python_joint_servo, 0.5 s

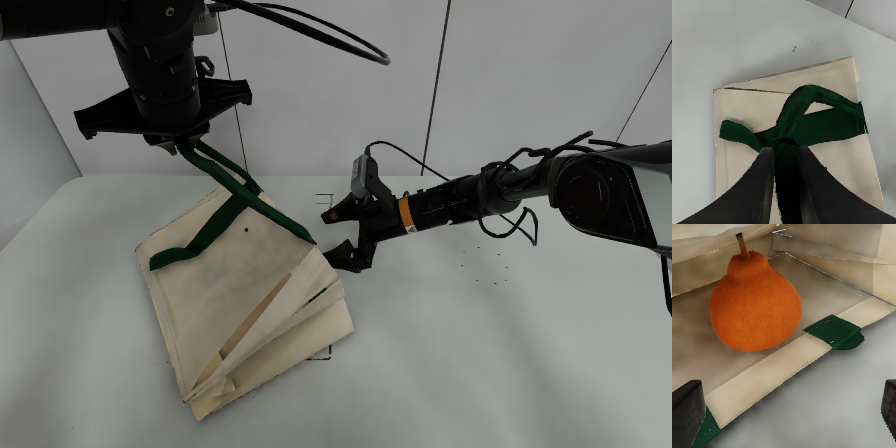R joints 15 144 -95 -96 -58 52, 443 19 60, 6 91 -42, 100 -8 -3, 99. L joints -32 101 -88 34 70 -71, 397 185 272, 49 29 -82, 48 -88 -3, 13. Camera 15 -12 496, 73 2 -69, 2 -100 -1
right.servo_j([0.253, 2.509, -1.658, -1.668, -1.018, 0.907])
right.gripper.move(0.099)
left.servo_j([-0.564, 1.760, -1.542, 0.598, 1.214, -1.233])
left.gripper.move(0.013)

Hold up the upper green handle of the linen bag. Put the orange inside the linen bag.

right.servo_j([0.144, 2.331, -1.500, -1.681, -1.047, 0.914])
right.gripper.move(0.100)
left.servo_j([-0.519, 1.729, -1.347, 0.591, 1.081, -1.306])
left.gripper.move(0.007)
